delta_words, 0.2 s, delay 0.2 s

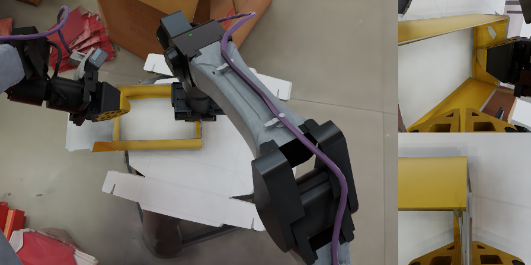R 1 674 280, 1 100 -1, 100 -1 2, 3. L -143 626 280, 85 53 2, 53 -85 3, 0. Camera 700, 0 94 34, 100 0 0

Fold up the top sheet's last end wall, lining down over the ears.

R right 0 close 3 L left 34 up 14 near 1 tipaway 0
